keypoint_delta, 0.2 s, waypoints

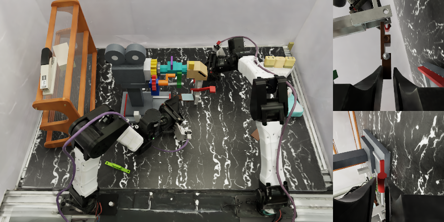R 102 843 680, -86 46 20, 47 88 -1, 13. L 11 829 552, 70 17 70, -24 97 0, 13. Camera 921, -3 85 52, 100 4 0

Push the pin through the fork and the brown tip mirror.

R500500500506512500494488500 L505500501503489499497514499
